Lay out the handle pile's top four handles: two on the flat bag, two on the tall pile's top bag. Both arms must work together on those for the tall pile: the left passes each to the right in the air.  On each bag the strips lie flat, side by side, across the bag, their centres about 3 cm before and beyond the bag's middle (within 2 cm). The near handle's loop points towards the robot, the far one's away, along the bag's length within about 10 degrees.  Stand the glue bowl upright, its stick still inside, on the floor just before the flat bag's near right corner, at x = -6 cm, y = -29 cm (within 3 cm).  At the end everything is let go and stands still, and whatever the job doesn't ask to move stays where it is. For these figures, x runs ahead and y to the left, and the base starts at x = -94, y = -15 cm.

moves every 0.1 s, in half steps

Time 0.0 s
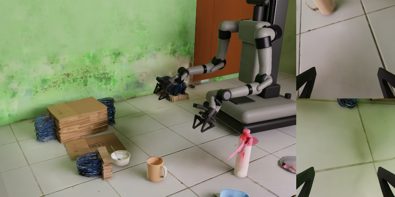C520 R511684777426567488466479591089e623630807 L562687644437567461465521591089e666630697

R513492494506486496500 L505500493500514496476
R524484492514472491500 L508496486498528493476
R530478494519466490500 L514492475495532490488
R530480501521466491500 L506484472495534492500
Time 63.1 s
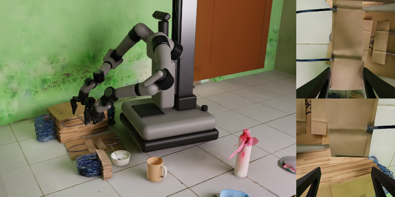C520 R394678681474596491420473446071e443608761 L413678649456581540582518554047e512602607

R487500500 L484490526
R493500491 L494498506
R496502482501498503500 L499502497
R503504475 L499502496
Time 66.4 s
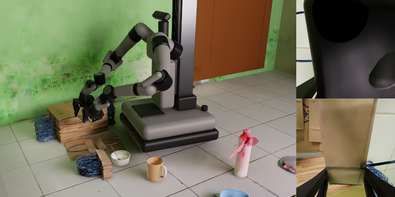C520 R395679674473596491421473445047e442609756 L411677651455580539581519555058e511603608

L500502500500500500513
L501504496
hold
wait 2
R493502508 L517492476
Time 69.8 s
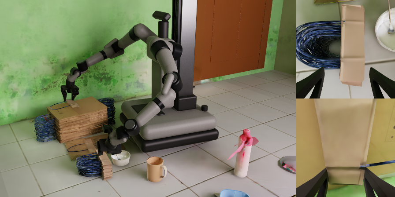C520 R366677734483598499417485447047e447596780 L441697596465581547590516540064e523605604

R498516510 L501512504
R500514500 L499508504
R500518500 L499504502
R502522501
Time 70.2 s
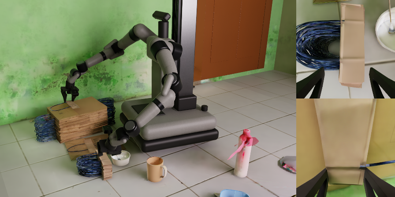C520 R366679735483599499417486447047e446597780 L441698597465581548590516540064e523606605

R500518500
R500514500
R498508499
R500506500
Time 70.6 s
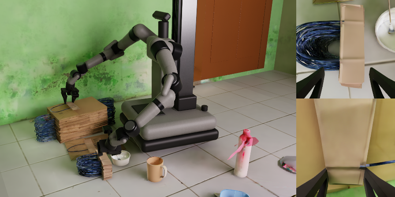C520 R366681735484599499417486447047e446598779 L441698597465581548590516539064e523606605

R500504500
R500504500
R500504500
R500504500
R500504500
R500504500
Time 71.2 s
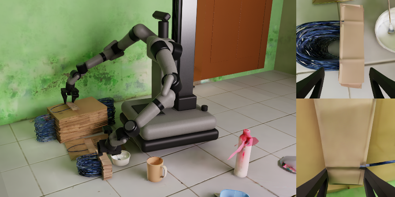C520 R366682735484599500417486446047e446598779 L441698597465581548591516539064e523606605

hold
hold
hold
hold
R500502500500500500514
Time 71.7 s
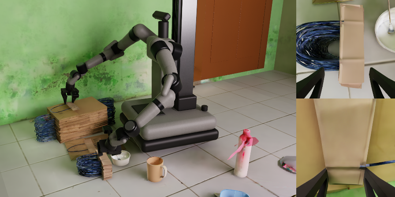C520 R366682735484599500417486446050e446598779 L441698597465581548591516539064e523606605

R500502500500500500510
R500502500500500500505
hold
hold
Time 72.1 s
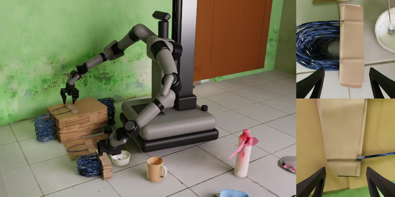C520 R366682735484599500417486446057e446598779 L441698597465581548591516539064e523606605

hold
R503472499500498500500 L504520499
R503444497500496500500 L506540500501502498500
R510436489504486501500 L507546505
R516446486506480502500 L500538511
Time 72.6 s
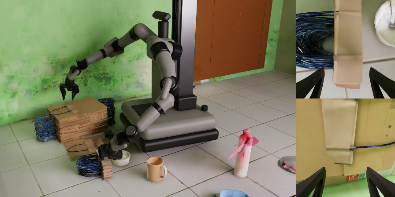C520 R366672733482598499421485441057e447593781 L442705597467581548591515539064e520611607

R529474479509474499500 L495522507
R531492479509474499500 L497514501
R526494482508476501500 L497508501
R516494491504486499500 L499506502
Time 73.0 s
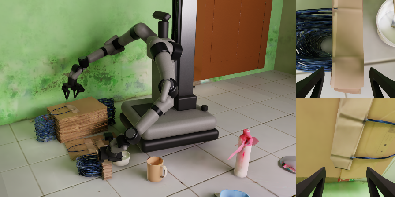C520 R371670728482598500432488428057e447590782 L442707597466581548591515539064e519614608

R510492495504490501500
R512494496504488499500
R516496491504486499500 L500502500
R514496490504488499500 L500504500
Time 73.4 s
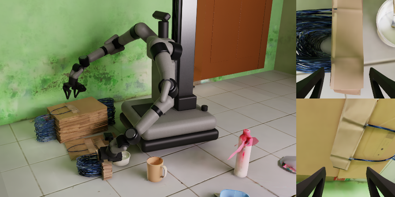C520 R373669727481598501438489423057e447589782 L442707597466581548591515538064e519614609

R516496491504488499500
R513496492506488502500
R513498494504490501500
R510498497
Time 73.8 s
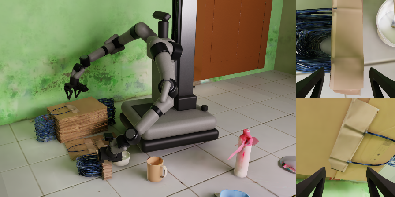C520 R375669725481598501443490418057e447589783 L442708597466581548591515539064e519614609

R504500501
R504500501
hold
R504500501
R504500501
hold
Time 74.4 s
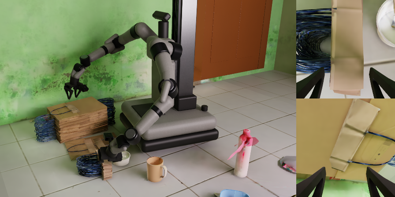C520 R375668725480598502443490418057e447588783 L442708597466581549591515538064e519615609

hold
hold
hold
L500502500501500498478
L500502500501500498478
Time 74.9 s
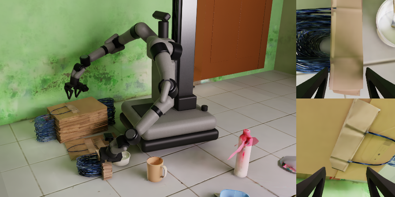C520 R375668725480598502444490418057e447588783 L442708597467581549591514539050e518615609

L498500499500500500488
hold
hold
hold
L501502498500500500506
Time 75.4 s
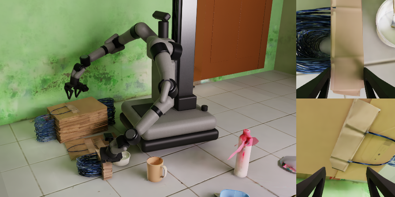C520 R375668725480598502444490418057e447588783 L442708597467581549591514539046e518615609

hold
hold
hold
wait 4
R516502486504486499515 L499476502
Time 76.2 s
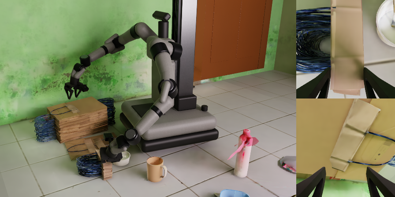C520 R375668725481598502444490418057e447588783 L442708597467581549591514539046e518615609

R528504474508470501515 L496448505
R534502465509462503508 L483436513495508502500
R529500468509464503500 L469434514490512505500
R516498478504480501500 L474460512494508504500
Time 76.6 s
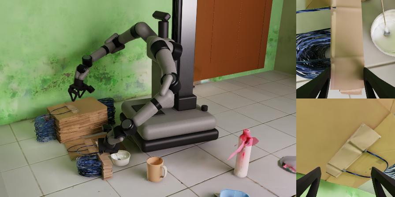C520 R382669720479598504465496406071e447587782 L439697602470582549594515531046e521606605

R511500481503484503500 L473474522494510504500
R516502480505478504500 L469476538493516502500
R525502473506474502500 L463470550492522504500
R521500471504476501500 L453462549492522505500
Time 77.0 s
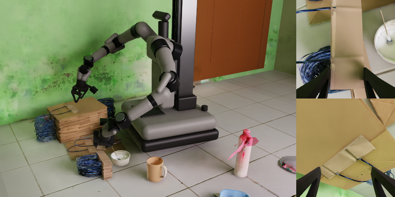C520 R386669717478597505480500402071e447587782 L433692609474584548596518520046e519604605

R518498473504476501500 L455466548490522505500
R520502475506476502500 L457470555492524504500
R521502471506476502500 L456470556492524504500
R524502470506474502500 L456468556492524504500
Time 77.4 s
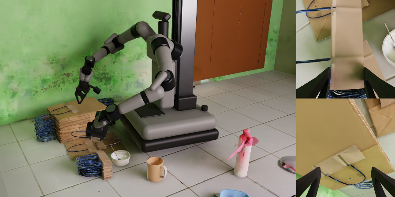C520 R391669712476597505497505400071e446587780 L425686618481586547598521502046e514603606

R520500473506474502500 L456466558492524505500
R520500473506476502500 L454466556492522505500
R520500473503476503500 L456468556492522504500
R523500472504476501500 L454468556492524504500
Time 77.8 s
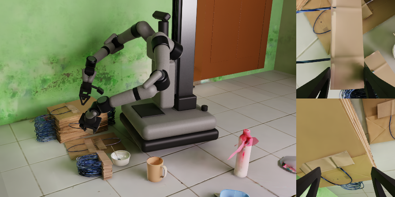C520 R395669708474596505514509401071e445587779 L417680629486589544596523485046e508603608

R522502474506476502500 L456468556492524505500
R521500471506474502500 L456468556492524505500
R522500470504474501500 L459470555490524503500
R521500471504476501500 L456468556492524504500
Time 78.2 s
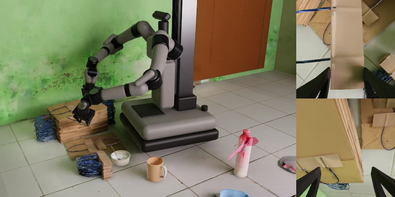C520 R399670704472596505529514405071e444587777 L409674638490591541592524469046e500603611

R523500472504476501500 L456466558492524504500
R524502470504474501500 L457468555492524504500
R522500470504474501500 L456466556492524505500
R524500470504474501500 L456466556492524505500
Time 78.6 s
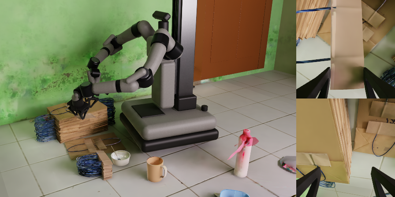C520 R404670700471595505545518412071e443588774 L402669649495593536585523452046e490603617

R524500470504474501500 L454464556492524505500
R527502465506470502500 L471476534497514503500
R533502461508466503500 L488488515
R535502457506464502500
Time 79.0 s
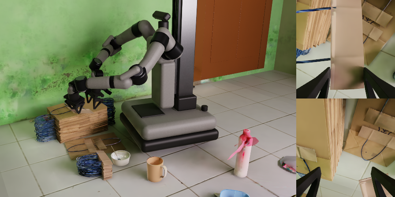C520 R410670695468595504564524427071e442589769 L395663657497594534578523442046e482601623

R533500456506464502500 L502504494
R522502457506470502500
R512508455504476499500
R494512457502486501500
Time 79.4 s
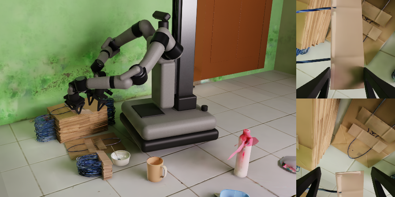C520 R414671687466594501577528442071e440590763 L395664656497594533578523442046e483601623

R483514464
R486512469
R486510474
R488510479 Le498488499
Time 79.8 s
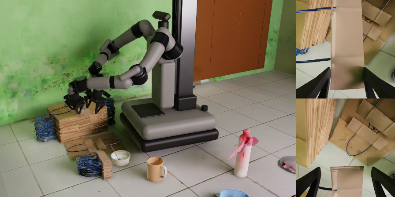C520 R411673682466594501577529444071e438593757 L396664656497594533579523442046e483601623

R490508481 Le498488499
R492508482
R492508482 L496494501
R491506484 L497498501
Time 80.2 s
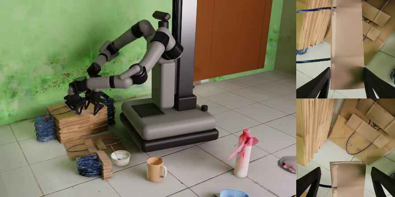C520 R410674680466594501577529444071e438594755 L396664656498594533579522442046e482600623

R491506484
R493504489e501516492
R498504493
R501504496
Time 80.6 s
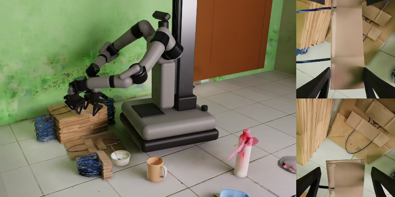C520 R409675679467594501577528443071e438596753 L396664656497594533579523443046e482599623

R499504497
R499502496
R499502496
hold
hold
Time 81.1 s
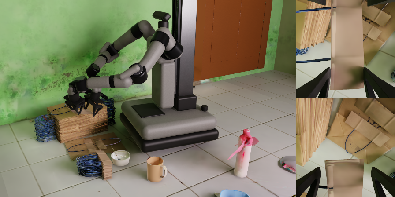C520 R409675678467594501578528443071e438596753 L396664656497594533579523443046e482599623

hold
hold
hold
R500500500501498498472
R500502500501498498472
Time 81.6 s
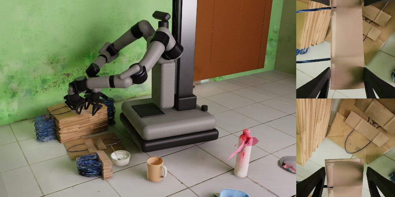C520 R409675678467594501578528444053e438596753 L396664656497594533579523443046e482599623

R497502501500500500485
hold
hold
hold
R500500500500500500506
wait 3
L500500500500500500519
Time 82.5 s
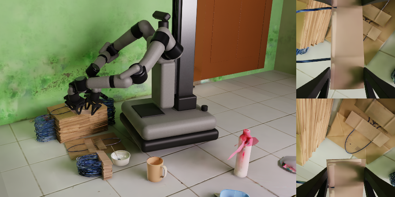C520 R409675678467594501578528444047e438596753 L396664656497594533579523443049e482599623

L500500500500500500519
L500502500500500500512
hold
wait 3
R504508508 L497484484498496499500
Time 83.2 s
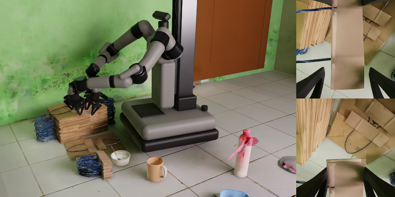C520 R409675678467594501578528444047e438596753 L396664656497594533579523443064e482599623

R505514515500502500500 L495466466498494499500
R505514523499510497500 L505472457499484497475
R504516525498516495500 L517488459500476494475
R499510527498526495500 L534516465501468492486
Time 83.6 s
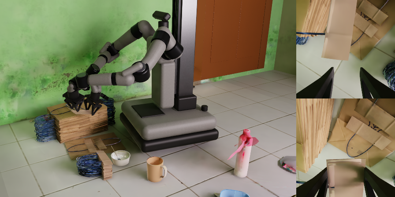C520 R409677682469595502574526438047e439596756 L397659649495594533586521453037e487596618

R494506528498534493500 L542534471501464490500
R492502527496538492500 L547540470504462489500
R488500528496540492500 L545540469503460491500
R486502533496540492500 L542536471501462490500
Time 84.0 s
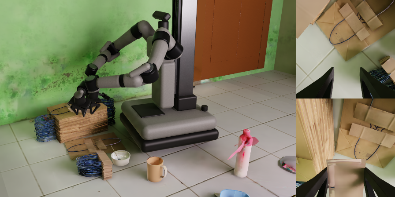C520 R408676687476597507557520420047e439596760 L405665644492594533596516479037e496596612

R489502532496538492500 L544536473501462490500
R489502532498540493500 L542536472503460491500
R489502530498540493500 L546538474503462491500
R490502528496538492500 L546538472501462490500
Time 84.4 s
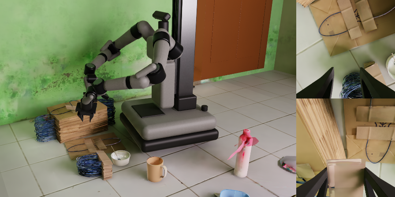C520 R405676693483598510534516407047e440595764 L413671639489594533599510506037e504595608

R489502530496538492500 L546536474501462490500
R489500530497540490500 L544536473501462490500
R492500527497540490500 L546538474503462491500
R490500528496538492500 L547538475503462491500
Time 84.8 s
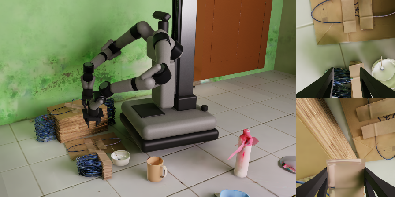C520 R403676698492599511508512401047e441595768 L421678634485594531594504533037e510595606

R492502529496538492500 L547538475502462488500
R492502529497540490500 L545538476502462488500
R492502529497540490500 L544536478503462491500
R492500529496538492500e505486515 L545536476503462491500
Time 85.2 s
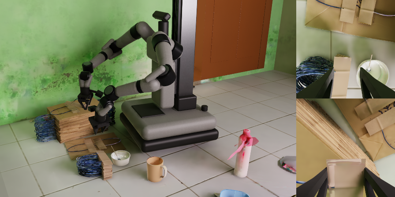C520 R401676703501600509481509402047e443594772 L430684630484594529582496557037e515597605

R492500529498538493500e505484515 L544536471501460490500
R490500528498538493500 L544536473501460490500
R487500529497540490500 L547536476501462490500
R487500531496540492500 L547536476501462490500
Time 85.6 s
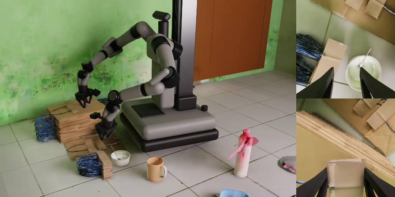C520 R399675708509599505456509411047e444592775 L438691625482595526562491578037e520599604

R489502532496540492500 L547536475502462488500
R493504531497540490500 L547536476502462488500
R491502526497538490500 L547536476501462490500
R489500526496538492500 L547538475501462490500
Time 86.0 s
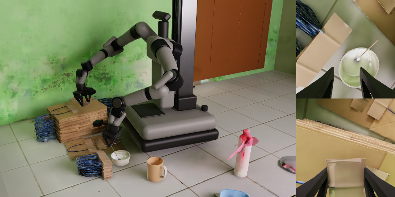C520 R397675713515599501436511424047e445591778 L445696621481595523541486590037e523602604

R491502526496540492500 L549540475502464488500
R493508525496532492500 L542544479501470490500
R494510517498522495500 L535546481501478492500
R495510513499518497500 L524540487502484494500
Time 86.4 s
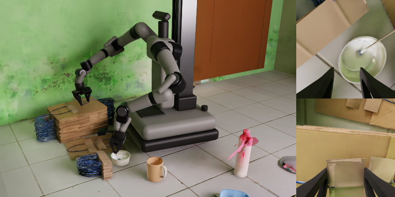C520 R396676717520598494421512439047e446592779 L454704617483596521519483597037e527606604

R496508511499514497500 L511524493501490498500
R497514509499510497500 L503510499
R497520508499508497500
R500522506499508497500
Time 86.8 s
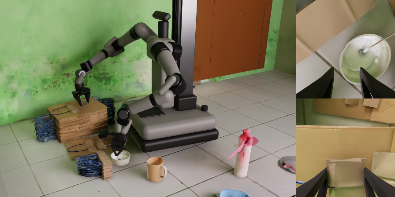C520 R395678719520598493418513444047e446592780 L454706616483596520517483597037e527607605

R500520500
R499518497
R499516497
R501514498
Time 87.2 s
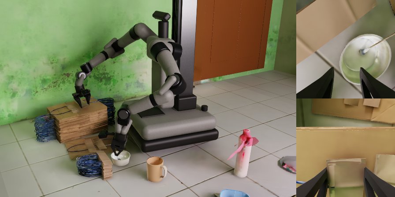C520 R396681719521597492417514446047e446594779 L454706616483596520516483597037e527607605

R499512497
R496508499
R497506501
R497504501
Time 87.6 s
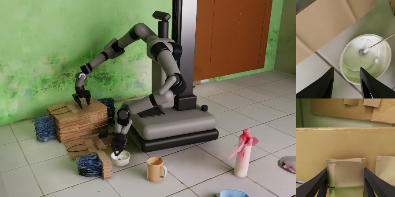C520 R395682719521597492417514446047e446595779 L454706616483596520516483597037e527607605

R497504501
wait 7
R501500498500500500514
R501500498500500500510
R501500498500500500505
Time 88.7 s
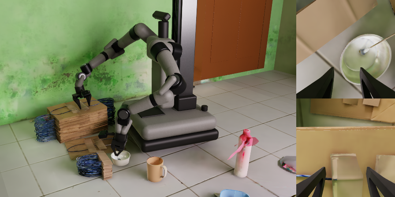C520 R395682719521597492417514446057e446595779 L454706616483596520516483597037e527607605

hold
hold
hold
R501472498 L500524500
R499442497 L500546500
